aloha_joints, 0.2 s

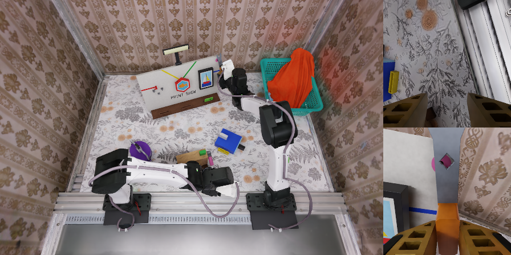R joints 15 123 81 27 -1 -11, 592 -128 167, 92 29 -26, 34 -92 18, 18. L joints -88 96 63 -29 -10 28, 64 -89 92, 21 -44 -87, -90 26 -35, 38. Camera -165 4 949, 49 2 -87, 0 -100 -3
[-1.535, 1.683, 1.107, -0.509, -0.182, 0.482, 0.41, 0.253, 2.139, 1.414, 0.470, -0.023, -0.196, 0.19]

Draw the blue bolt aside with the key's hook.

[-1.535, 1.683, 1.107, -0.509, -0.182, 0.482, 0.41, 0.258, 2.138, 1.430, 0.468, -0.017, -0.200, 0.04]
